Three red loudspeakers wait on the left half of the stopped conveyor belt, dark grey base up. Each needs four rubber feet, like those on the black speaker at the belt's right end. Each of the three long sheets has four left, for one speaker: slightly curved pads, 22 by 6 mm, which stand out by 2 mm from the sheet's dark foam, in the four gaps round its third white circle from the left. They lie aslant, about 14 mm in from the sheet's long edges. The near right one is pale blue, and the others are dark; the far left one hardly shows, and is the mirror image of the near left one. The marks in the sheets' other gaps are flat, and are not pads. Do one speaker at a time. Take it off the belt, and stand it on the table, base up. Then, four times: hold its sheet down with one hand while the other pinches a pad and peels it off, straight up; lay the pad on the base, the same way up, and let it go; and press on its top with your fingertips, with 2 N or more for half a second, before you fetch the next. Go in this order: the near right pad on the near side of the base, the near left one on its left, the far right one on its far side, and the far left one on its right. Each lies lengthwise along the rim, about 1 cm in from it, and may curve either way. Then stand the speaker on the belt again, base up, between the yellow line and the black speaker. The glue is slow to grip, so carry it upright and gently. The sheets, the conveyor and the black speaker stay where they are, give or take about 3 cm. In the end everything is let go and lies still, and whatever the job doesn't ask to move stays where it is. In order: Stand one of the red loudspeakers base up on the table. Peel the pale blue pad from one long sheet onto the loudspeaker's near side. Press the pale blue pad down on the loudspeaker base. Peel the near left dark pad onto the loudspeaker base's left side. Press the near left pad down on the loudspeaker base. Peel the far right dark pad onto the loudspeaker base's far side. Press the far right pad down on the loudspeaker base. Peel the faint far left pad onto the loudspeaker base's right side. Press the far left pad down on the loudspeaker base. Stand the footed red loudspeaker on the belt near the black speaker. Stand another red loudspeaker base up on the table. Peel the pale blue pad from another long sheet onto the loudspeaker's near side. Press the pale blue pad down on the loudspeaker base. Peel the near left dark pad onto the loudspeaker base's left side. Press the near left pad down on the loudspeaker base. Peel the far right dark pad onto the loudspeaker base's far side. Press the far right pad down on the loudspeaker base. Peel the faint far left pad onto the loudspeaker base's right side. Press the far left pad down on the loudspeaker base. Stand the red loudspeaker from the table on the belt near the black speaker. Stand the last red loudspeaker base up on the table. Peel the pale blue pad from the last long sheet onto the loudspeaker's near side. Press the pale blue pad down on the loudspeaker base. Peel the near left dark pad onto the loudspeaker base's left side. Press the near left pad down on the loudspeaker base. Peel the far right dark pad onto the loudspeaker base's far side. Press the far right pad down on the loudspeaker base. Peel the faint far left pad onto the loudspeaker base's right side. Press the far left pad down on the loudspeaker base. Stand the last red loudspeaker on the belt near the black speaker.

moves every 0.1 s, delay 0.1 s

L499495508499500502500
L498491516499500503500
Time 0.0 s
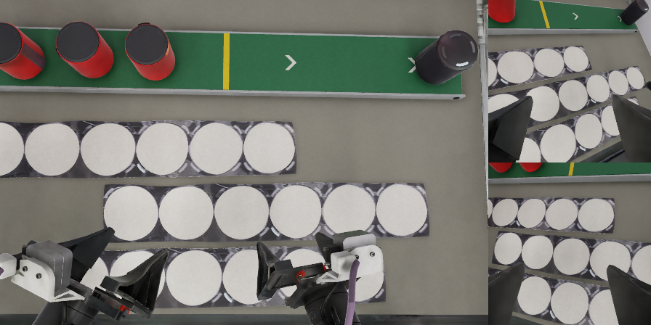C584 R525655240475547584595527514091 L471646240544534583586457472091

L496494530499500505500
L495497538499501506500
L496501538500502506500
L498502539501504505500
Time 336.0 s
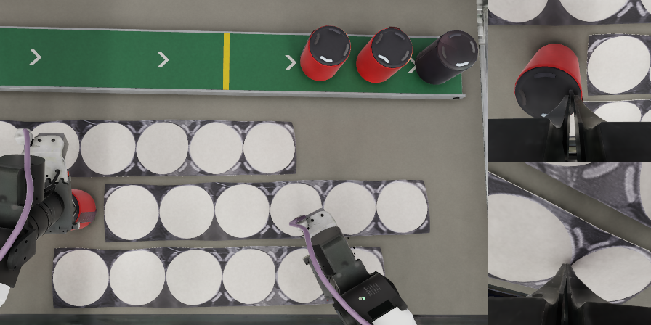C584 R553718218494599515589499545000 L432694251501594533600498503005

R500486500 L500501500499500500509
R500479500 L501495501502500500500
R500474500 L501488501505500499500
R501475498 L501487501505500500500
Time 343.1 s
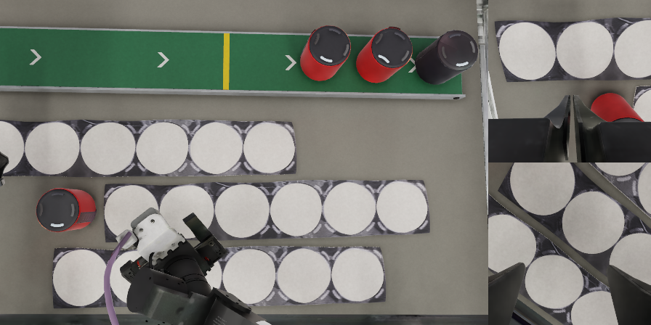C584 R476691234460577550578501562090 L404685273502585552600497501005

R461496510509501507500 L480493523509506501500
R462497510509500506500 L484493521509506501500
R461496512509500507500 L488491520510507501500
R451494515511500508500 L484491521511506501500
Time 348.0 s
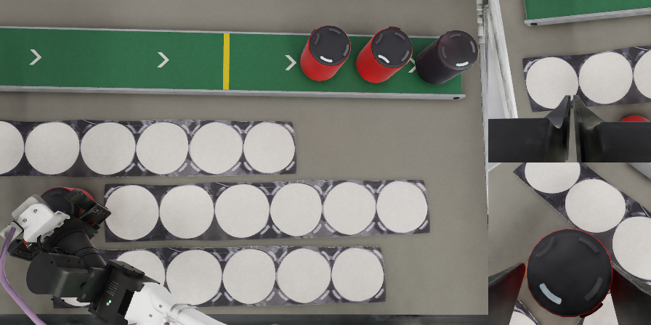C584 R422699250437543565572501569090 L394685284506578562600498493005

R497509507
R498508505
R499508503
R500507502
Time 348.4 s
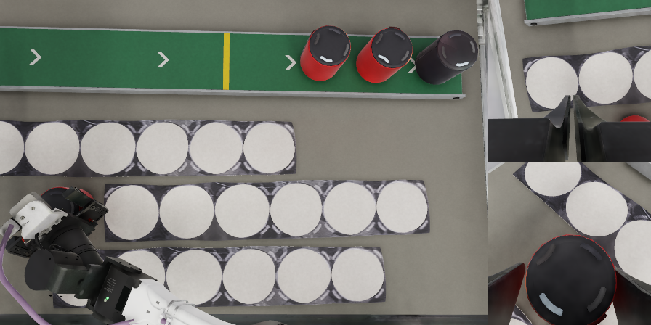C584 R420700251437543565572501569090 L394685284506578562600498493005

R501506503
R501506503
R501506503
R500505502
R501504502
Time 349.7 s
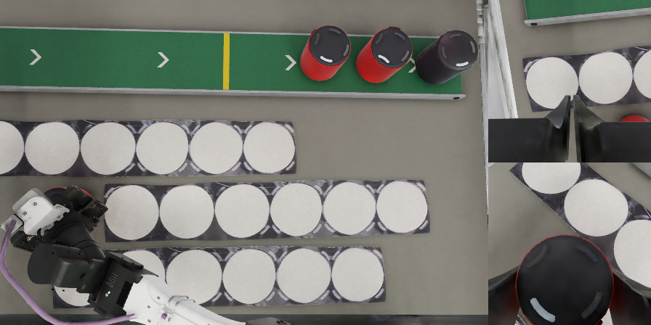C584 R421702252437544564571500570081 L394684284506578562600498493005

R501492499500500500480
R501484499500500500480
R502469500
R504455501500501500490
R516443512500504501490
R527432524502507504490
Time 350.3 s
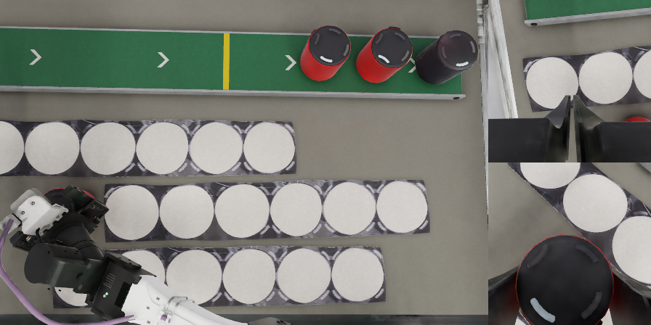C584 R422701252439548563571498570081 L394684284506578562600498493005

R523434524503507507490
R517434521504506509490
R517436521505506510490
R523441522505506509490
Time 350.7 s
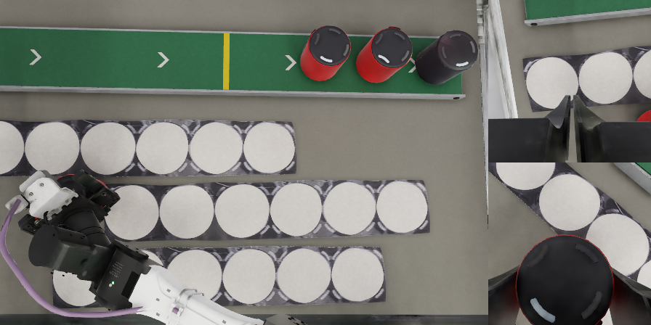C584 R429696259444551565575497566081 L394684284506578562600498493005

R528444522504507508490
R532441527505507509490
R534437534506508510490
R534437534506508511490
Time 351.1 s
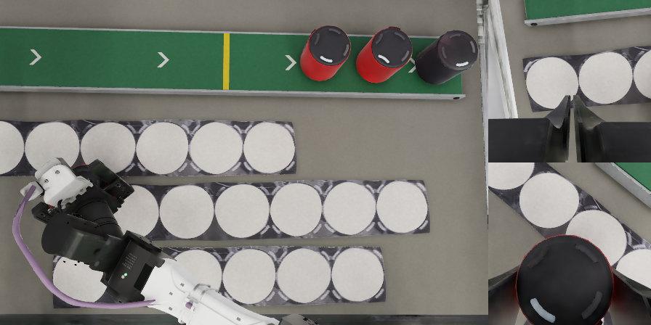C584 R437694264448553567578496563081 L394684284506578562600498493005

R532439533507508511490
R531442530507507511490
R529445528507506510490
R529445529507505510490
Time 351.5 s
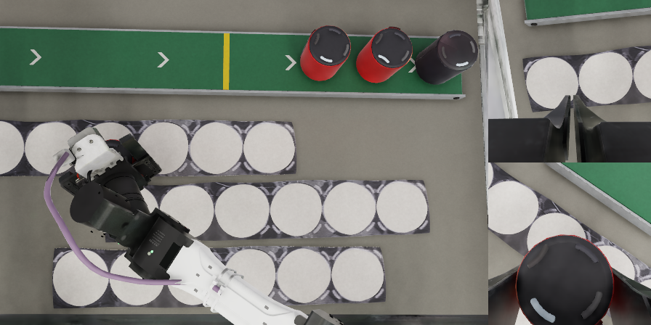C584 R450690274454553572583496556081 L394684284506578562600498493005

R528444530508505511490
R529444529508505511490
R531445531509506510490
R531445532509506510490
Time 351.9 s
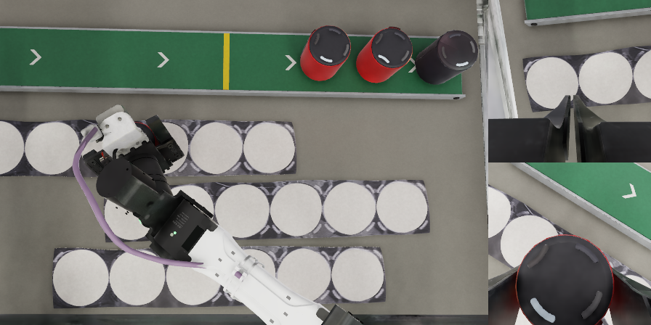C584 R460688282458554573586497551081 L394684284506578562600498493005

R529446531509505510490
R529448530509505510490
R531449531510505509490
R530450530510505509490
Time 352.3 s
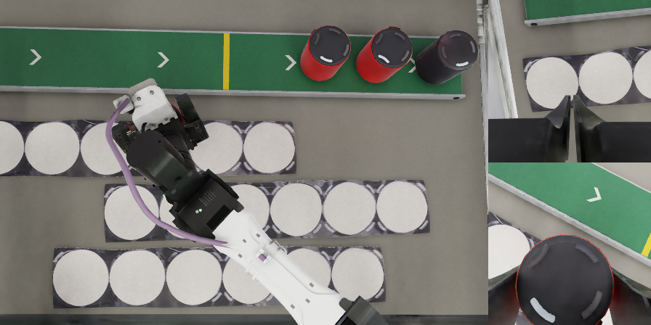C584 R471686291463554576589498545081 L394684284506578562600498493005

R530450530510505509490
R530450531511505509490
R529449530511505509490
R530450531511505508490
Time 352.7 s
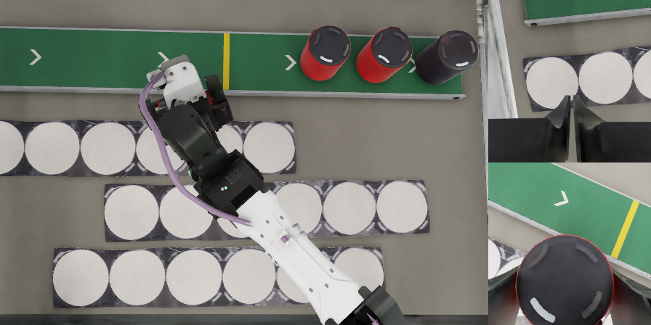C584 R483686300468554578592498539081 L394684284506578562600498493005

R531450531511505508490
R529450531512505508490
R529451532512505508490
R529452534512505507490
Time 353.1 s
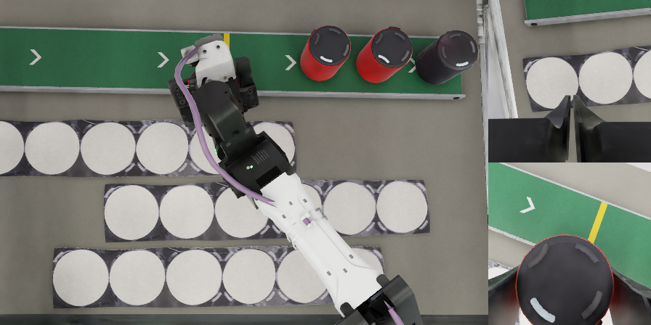C584 R494686308473554580594498533081 L394684284506578562600498493005

R527453534512505507490
R527456536513505507490
R527463537512505506490
R526471536511505505490
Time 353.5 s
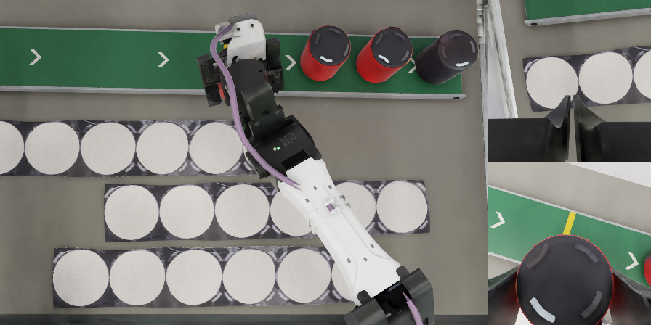C584 R506684316478552582596499526081 L394684284506578562600498493005

R522479534510505505490
R517484530510504504490
R511484525510503504490
R507480523511503504490
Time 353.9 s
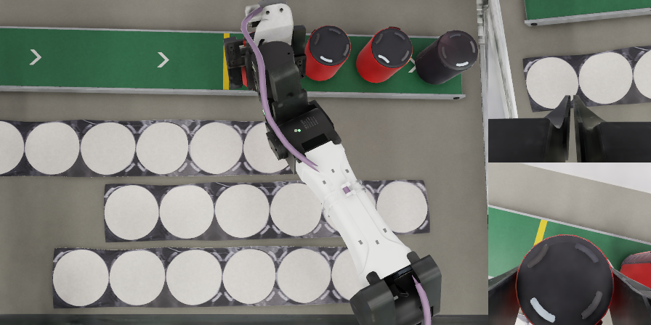C584 R516687323483553583598499520081 L394684284506578562600498493005

R502474520511502505490
R498474518512501505490
R495474516512501505490
R494476515512501505490
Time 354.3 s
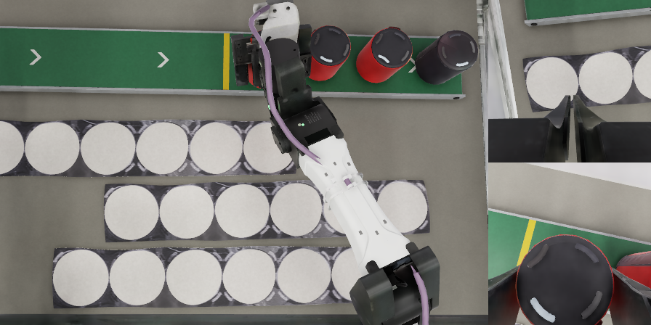C584 R518690325485553583598499518081 L394684284506578562600498493005

R496479514511501504490
R497483512510502504490
R498487511509502504490
R498488510509502503490
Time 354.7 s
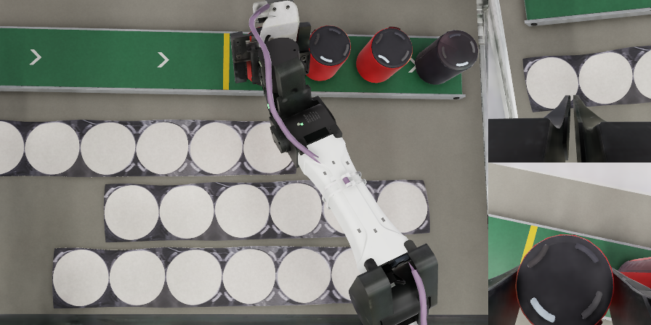C584 R517689326484551585598500518081 L394684284506578562600498493005

R498487509508502503490
R499484510508502503490
R499481509509502503490
R498480509509502503490
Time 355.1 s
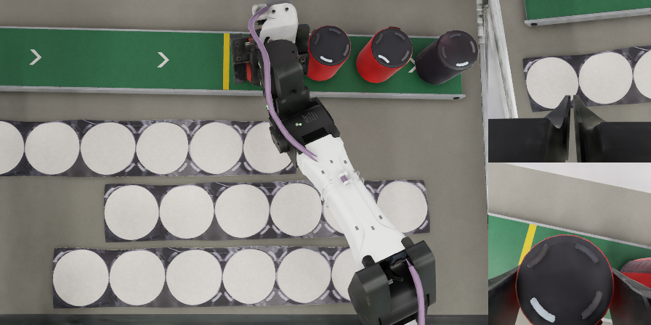C584 R517692326484551585598499518081 L394684284506578562600498493005

R499479509509502503490
R499480509508502503490
R499481507507502503490
R499485505505501502490
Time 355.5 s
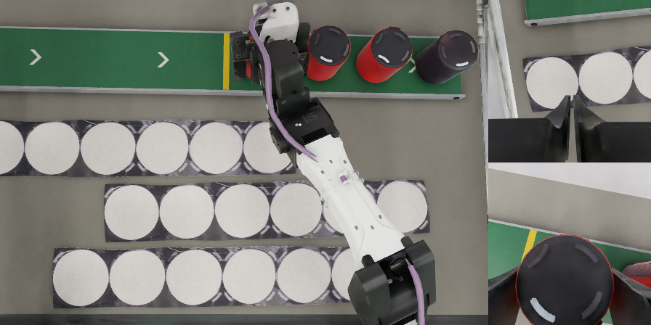C584 R517690328485547587598500517081 L394684284506578562600498493005

R499488502503501502490
R500492501
R500493500
R500494499
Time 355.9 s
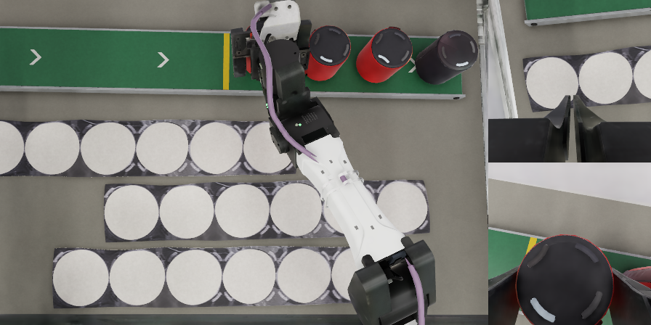C584 R517688329485544588599500516081 L394684284506578562600498493005

R500494499
R500494499
R500494499
R500495499
R500495499
R500495499
R500495499
R499495499
R500497499
hold
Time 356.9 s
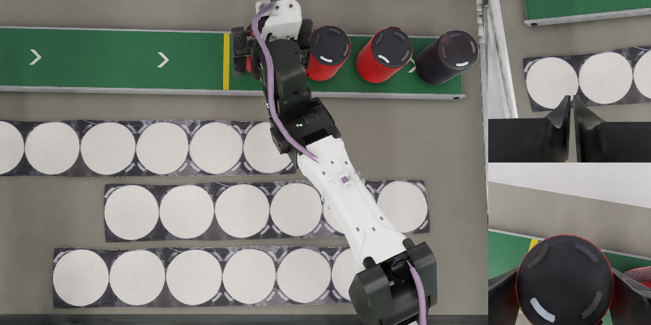C584 R517687329485543589599501516081 L394684284506578562600498493005

R500502500
R500503499
R499503499
R500503500
R499502500
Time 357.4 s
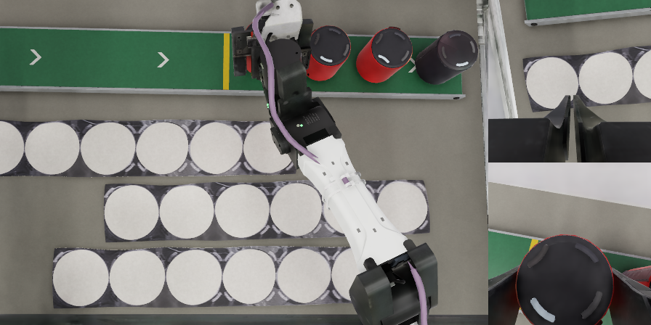C584 R517686329485544589599501516081 L394684284506578562600498493005

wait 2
R499505502501500500490
R499509503502500500490
R499514502
R499518502
R500518502
R500517502
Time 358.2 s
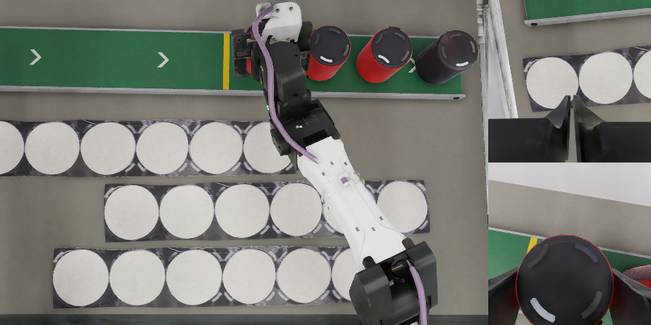C584 R517688329485544589599501516081 L394684284506578562600498493005

R500516503
R499516503500500500490
R499517502
R499518502
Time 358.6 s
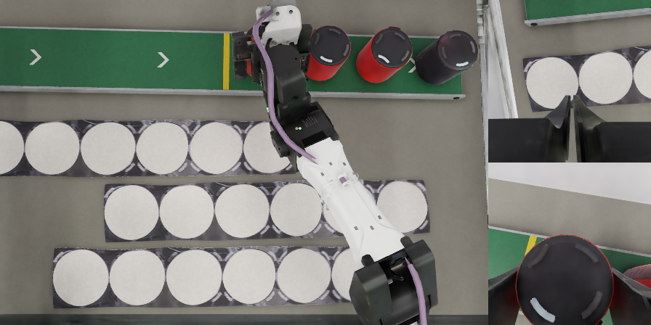C584 R517690328485543589599501516081 L394684284506578562600498493005

R499520502
R499521502
R499521501
R499521501
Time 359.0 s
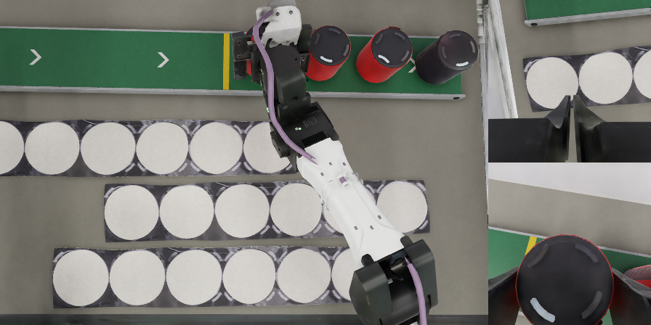C584 R517690329485543589599501516081 L394684284506578562600498493005

R499520501
R499519502
R499519502
R499519501
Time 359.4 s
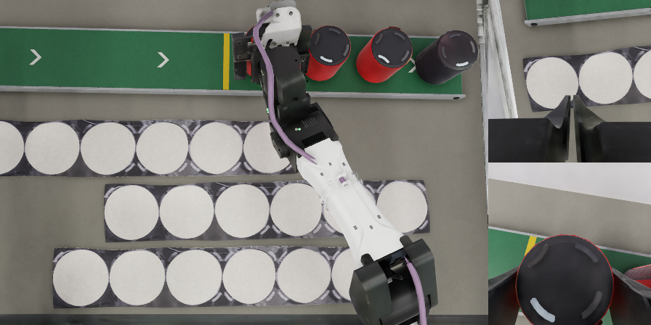C584 R517690329485542589599502516081 L394684284506578562600498493005

R499518500
R499516500497499498490
R500508500
R500504500
